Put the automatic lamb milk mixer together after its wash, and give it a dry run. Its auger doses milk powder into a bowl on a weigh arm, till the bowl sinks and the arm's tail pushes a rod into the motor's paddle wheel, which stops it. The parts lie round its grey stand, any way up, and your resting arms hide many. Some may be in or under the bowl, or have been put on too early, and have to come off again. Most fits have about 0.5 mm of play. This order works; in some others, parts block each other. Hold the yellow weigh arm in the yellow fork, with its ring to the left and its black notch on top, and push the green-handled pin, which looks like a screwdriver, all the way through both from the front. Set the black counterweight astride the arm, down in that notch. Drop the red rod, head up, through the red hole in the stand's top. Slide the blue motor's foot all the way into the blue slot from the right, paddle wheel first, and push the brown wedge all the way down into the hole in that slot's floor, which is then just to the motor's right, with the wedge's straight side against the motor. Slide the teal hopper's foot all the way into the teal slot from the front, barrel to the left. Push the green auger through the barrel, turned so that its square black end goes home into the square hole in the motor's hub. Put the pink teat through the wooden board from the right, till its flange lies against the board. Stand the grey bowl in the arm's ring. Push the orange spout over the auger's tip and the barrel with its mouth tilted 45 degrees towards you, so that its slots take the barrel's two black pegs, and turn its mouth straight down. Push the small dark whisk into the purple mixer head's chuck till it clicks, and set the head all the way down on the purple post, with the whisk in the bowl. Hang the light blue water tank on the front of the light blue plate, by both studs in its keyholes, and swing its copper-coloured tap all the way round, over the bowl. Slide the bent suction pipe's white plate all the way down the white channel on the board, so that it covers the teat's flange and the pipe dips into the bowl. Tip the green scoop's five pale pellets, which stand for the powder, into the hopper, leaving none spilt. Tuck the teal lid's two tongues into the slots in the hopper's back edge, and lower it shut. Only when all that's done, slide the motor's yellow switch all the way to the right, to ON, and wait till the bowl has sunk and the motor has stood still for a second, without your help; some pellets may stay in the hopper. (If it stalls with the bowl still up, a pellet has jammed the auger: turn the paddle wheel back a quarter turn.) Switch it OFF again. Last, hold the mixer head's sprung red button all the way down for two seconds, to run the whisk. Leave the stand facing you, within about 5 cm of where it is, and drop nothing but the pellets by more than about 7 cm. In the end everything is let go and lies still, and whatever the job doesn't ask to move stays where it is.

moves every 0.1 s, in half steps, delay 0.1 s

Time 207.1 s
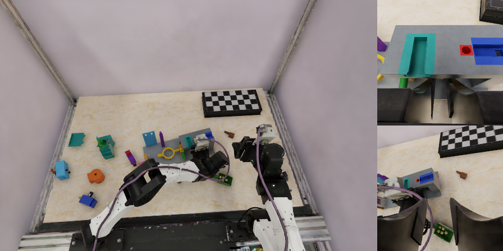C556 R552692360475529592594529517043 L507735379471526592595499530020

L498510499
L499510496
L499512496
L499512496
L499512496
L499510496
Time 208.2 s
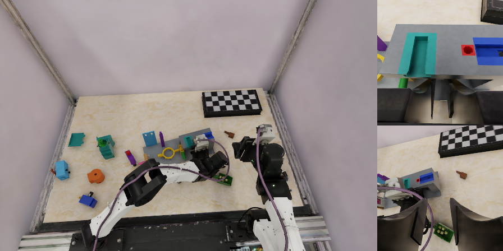C556 R552692360475529592594529517043 L507735379470525592595499531020

L507496475
L509492472
L511490474
L515486473
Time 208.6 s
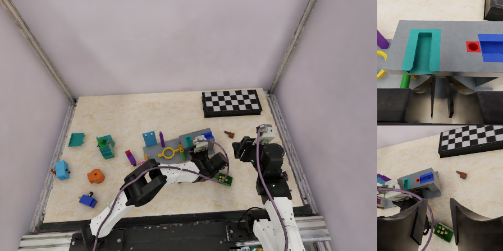C556 R552692360475529592594529517043 L506736378469526591595499532020

L515482475
L514478477
L516476477
L516476477
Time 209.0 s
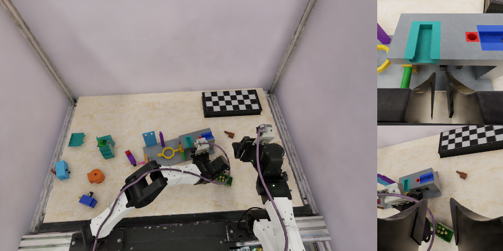C556 R552692360475529592594529517043 L507736375469526591595500532020

L516476477
L513478482
L511480486
L508482491
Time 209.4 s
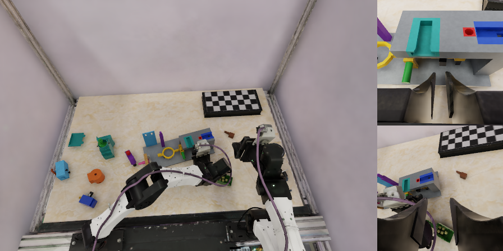C556 R552692360475529592594529517043 L508736373469527591595500532020

L508480493
L509480495
L509482495
L507484496
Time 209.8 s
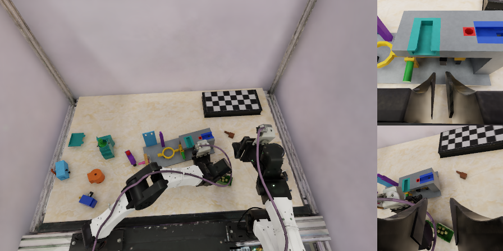C556 R552692360475529592594529517043 L508735372469526591595500532020

L503488497
L502490499
L501492502
L501490502
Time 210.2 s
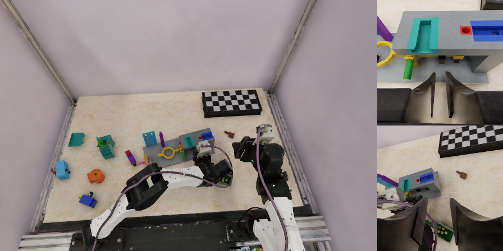C556 R552692360475529592594529517043 L509735371470526592595501531020

L501492502
L501492502
L501494502
L501492502
L501494502
L501494502
L501494502
L501494502
L501494502
L501494502
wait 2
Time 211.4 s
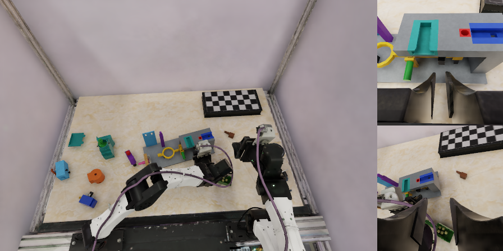C556 R552692360475529592594529517043 L509734371470526592595500531020

hold
hold
hold
R526514505490498493487
R553528510482496487487
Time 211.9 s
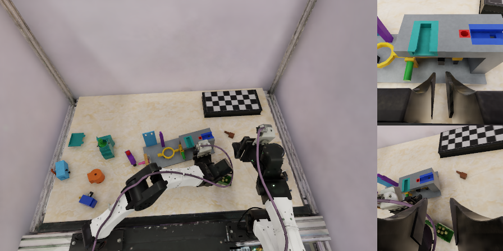C556 R552692360475529592594529517041 L509733372470526592595500531020

R571536515476494482490
R578534517473490481500
R568526513475482480500
R570520511477478478500
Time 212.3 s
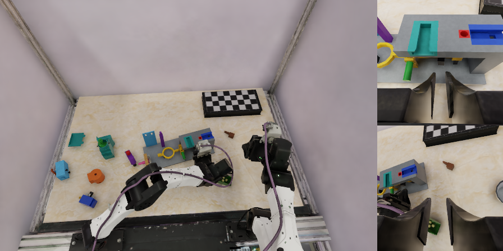C556 R564700362479544587596525511030 L509733372470526592595499531020

R548508507487480483500
R547510505487480483500
R552512506486480481500
R572518510480480481500
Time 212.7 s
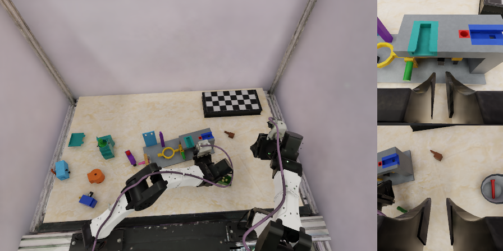C556 R573705363477556580597520513030 L509733372470526592595499531020

R559512508485486484500
R556516505483484484500
R556518505482484482500
R574522512478484481500
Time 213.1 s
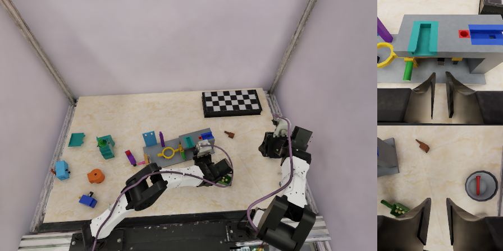C556 R583709364478566572598515516030 L509733372470526592595499531020

R585536513473486479500
R584542509468486476500
R574540505470486475500
R566540504468486476500
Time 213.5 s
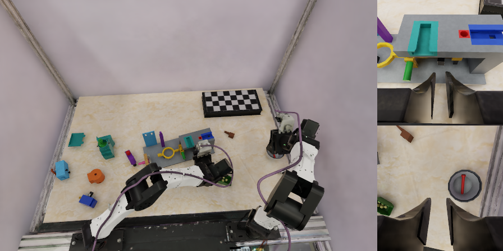C556 R594715368479576561597510521030 L509733372470526592595499531020

R557538502470488477500
R549536502473490479500
R537530499476492482500
R529524498478494483500
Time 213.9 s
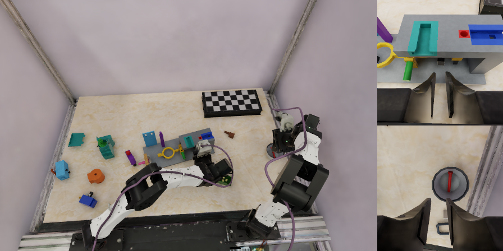C556 R602722370483585550597505525030 L509733372470526592595499531020

R521518500481494485500
R513516502484494488500
R511514503486494489500
R513514500486496489500
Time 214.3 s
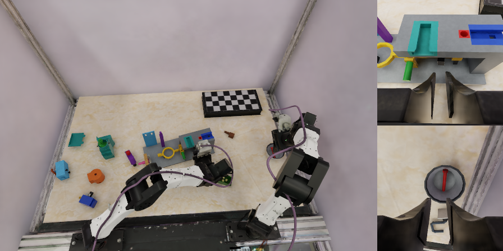C556 R604726370486589543596502527030 L509733372470526592595499531020

R513512502486496489500
R511512503486496489500
R509508504490496493500
R508502500492498494500
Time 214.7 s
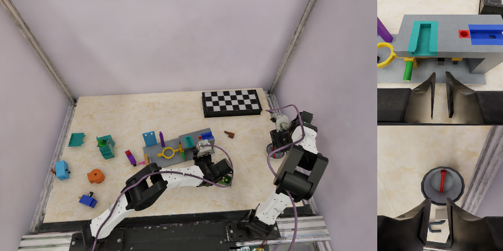C556 R605728371489592538596500529030 L509733372470526592595499531020

R508496498494498495500
R508494498495498497500
R506494498
R506494498
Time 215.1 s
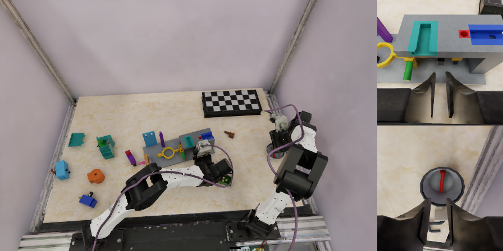C556 R605729371490592537596499529030 L509733372470526592595499531020

R506496498
R503500495
R501502496
hold
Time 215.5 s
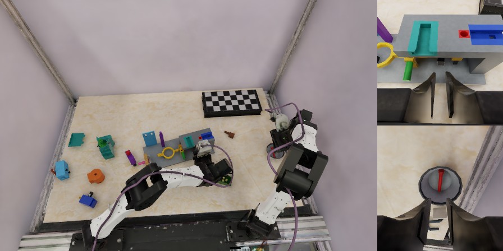C556 R606728371490593536595499530030 L509733372470526592595499531020

hold
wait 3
R506504505501504502500
R508508506499508504500
R508508506499508504500
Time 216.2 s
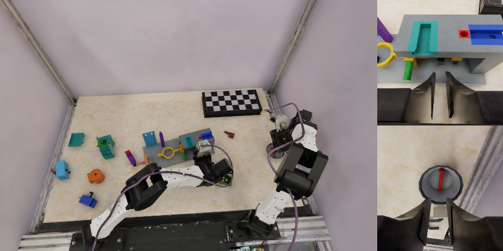C556 R606728371490593535595499530030 L509733372470526592595499531020

R507510508500510506500
R507508508500512508500
R507506508500512508500
R504504505502510508500
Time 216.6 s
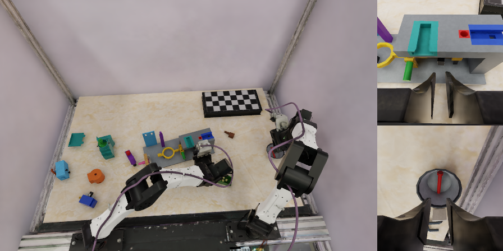C556 R606730372489594534596501529030 L509733372470526592595499531020

R501500502502508506500
R498498501504506505500
R498498501504506505500
R494512508504506505500
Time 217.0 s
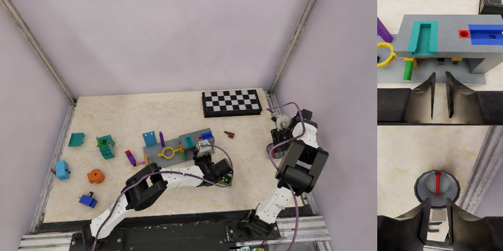C556 R607731372489594533596502527030 L509733372470526592595499531020

R491526513504504505500
R491536517504502505500
R489534512
R486536508
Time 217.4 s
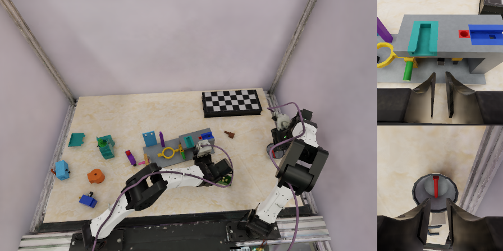C556 R608732374489593535597502525030 L509733372470526592595499531020

R485534505
R485536505
R482538503
R482538501
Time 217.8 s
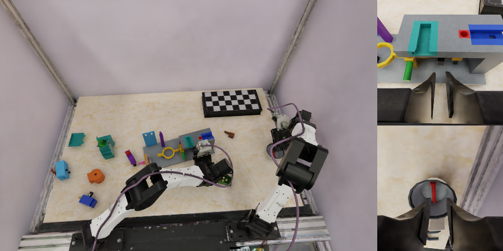C556 R608735375490593536597502524030 L509733372470526592595499531020

R480536502
R480532502
R481528499
R480522497
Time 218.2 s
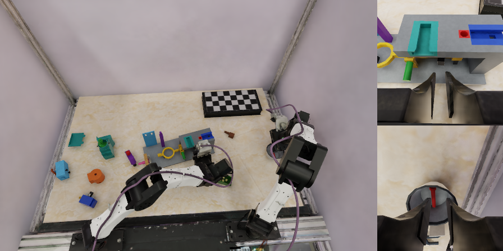C556 R608737376490593536597502524030 L509733372470526592595499531020

R482520495
R482518495
R481518493
R484516494
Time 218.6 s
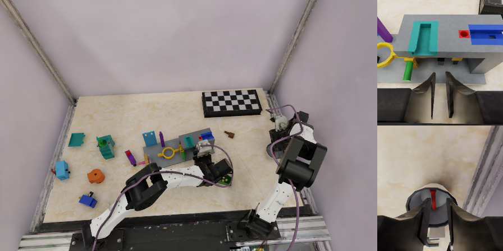C556 R607738376489593536597502524030 L509733372470526592595499531020

R491510496
R496504501
hold
hold
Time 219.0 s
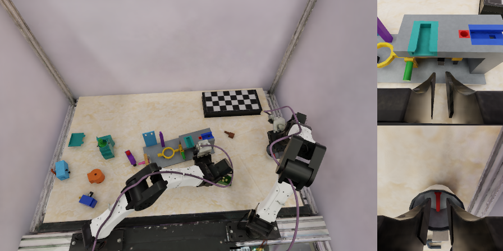C556 R605740376488593535597504525030 L509733372470526592595499531020

hold
hold
R499500498500500500470
R499500498500500500470
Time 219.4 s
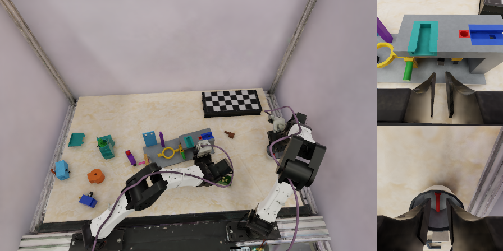C556 R605740376488593535597504524024 L509733372470526592595499531020

R499500498500500500482
R502500499500500500495
R500500500500500500495
R500500500500500500495
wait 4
R500478500
R499456498
R499434498
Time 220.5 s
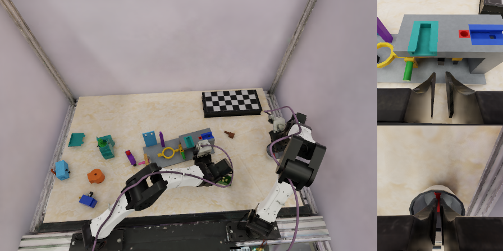C556 R605740376487593535597504524007 L509733372470526592595499531020

R502414499
R501392504501498498495
R501382504501496496495
R480386481494488493495
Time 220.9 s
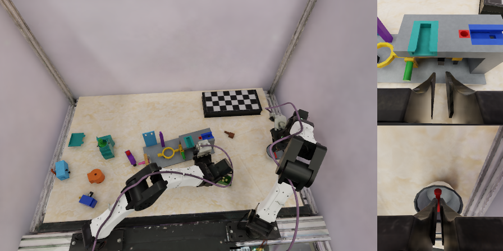C556 R605734376486593533597506524007 L509733372470526592595499531020

R460396455485480492495
R442428431481476491495
R439452420480476489495
R450470421482478489495
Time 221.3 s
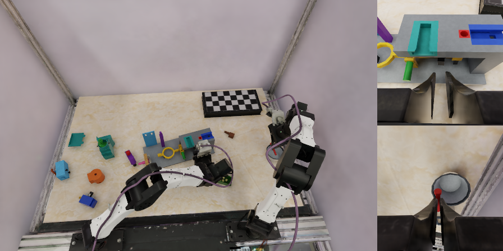C556 R598723372484595527595507532007 L509733372470526592595499531020

R452496414480480487495
R454510420482482487495
R457518425483482486495
R461524432485482486495
